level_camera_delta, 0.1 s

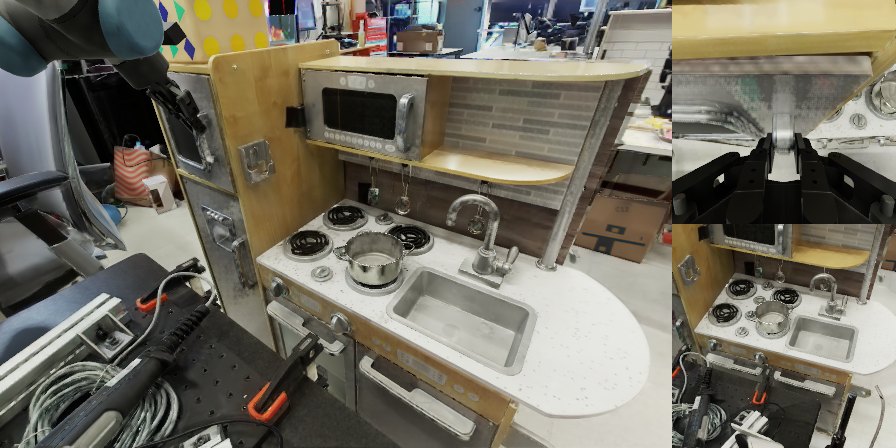R -292 170 658, 30 89 35, 77 0 -64, 18. Camera 578, -3 54 84, 100 5 0

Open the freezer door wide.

R489499490500508500482
